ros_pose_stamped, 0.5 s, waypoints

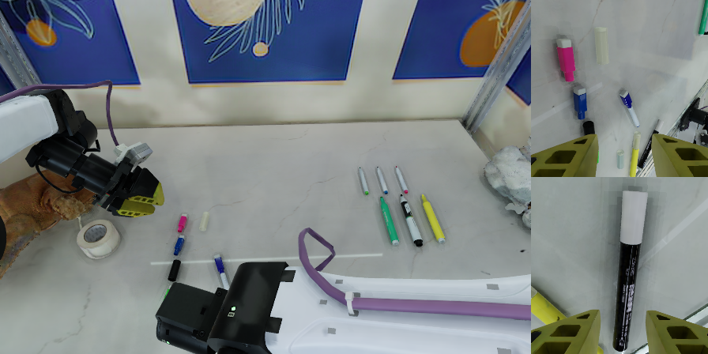R 134 40 46, 1 -2 -100, -72 -70 1, 29. L 404 230 107, -10 -74 -67, -7 -67 74, 33. Camera 40 38 560, 68 -3 -73, -4 -100 0
right_pose: {position: {x: 0.1339, y: 0.0404, z: 0.0457}, orientation: {x: 0.922, y: -0.388, z: 0.007, w: 0.007}}
right_gripper: {position: 0.0287}
left_pose: {position: {x: 0.4041, y: 0.2302, z: 0.1068}, orientation: {x: 0.912, y: -0.053, z: -0.033, w: 0.405}}
left_gripper: {position: 0.0330}

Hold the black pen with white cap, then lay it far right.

right_pose: {position: {x: 0.1299, y: 0.0428, z: 0.0477}, orientation: {x: 0.921, y: -0.390, z: 0.000, w: 0.003}}
right_gripper: {position: 0.0294}
left_pose: {position: {x: 0.4041, y: 0.2306, z: 0.1060}, orientation: {x: 0.913, y: -0.053, z: -0.031, w: 0.403}}
left_gripper: {position: 0.0338}
